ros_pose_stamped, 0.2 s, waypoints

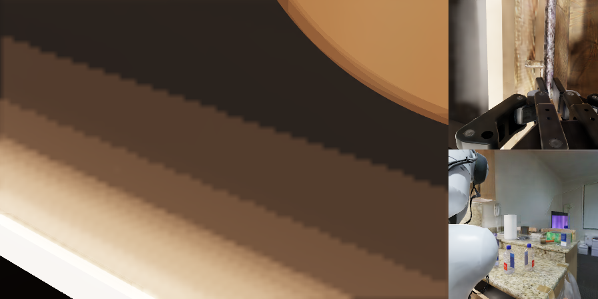R 215 287 -80, 50 -22 -84, -86 -1 -51, 13. Camera -23 871 741, 40 -67 -63, -86 -51 0
pose: {position: {x: 0.2151, y: 0.2865, z: -0.0804}, orientation: {x: -0.659, y: 0.696, z: -0.264, w: 0.109}}
gripper: {position: 0.0126}

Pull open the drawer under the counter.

pose: {position: {x: 0.1873, y: 0.2863, z: -0.0824}, orientation: {x: -0.666, y: 0.702, z: -0.234, w: 0.089}}
gripper: {position: 0.0189}
